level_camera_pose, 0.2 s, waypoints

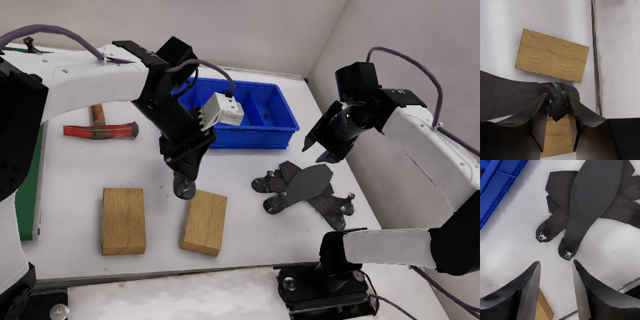R 346 538 612, 8 85 51, 86 20 -47, 36. L 79 542 489, 73 68 0, 16 -18 -97, 21. Camera 715, 22 69 69, 95 -30 0
R587635403508585551586520453036 L520635372573568500516482403021

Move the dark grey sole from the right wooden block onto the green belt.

R587637401518584551574523437036 L510634379573567514533484407000
